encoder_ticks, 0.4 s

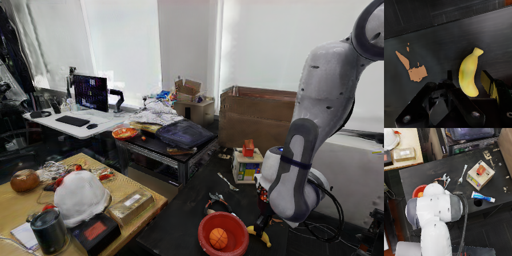R joints 8 54 -1 -128 12 185 -12, 456 41 36, 0 -2 -100, -10 99 -2, 52. Camera 249 563 653, 70 -60 -38, -65 -76 0
2144,2666,2041,586,2190,4152,1916,52

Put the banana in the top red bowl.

2122,2698,2056,613,2184,4160,1910,52
